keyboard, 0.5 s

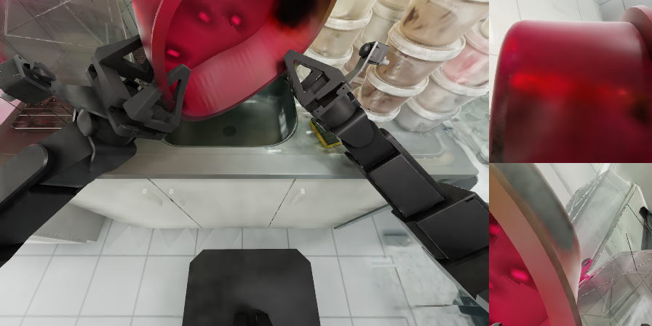R 73 178 294, -74 -53 42, 11 52 85, 58. L -90 125 214, 75 -57 34, 54 22 -81, 58. Base. Camera 398, 0 87 49, 100 0 0

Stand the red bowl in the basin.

R> a17 r14 w8 L> x41
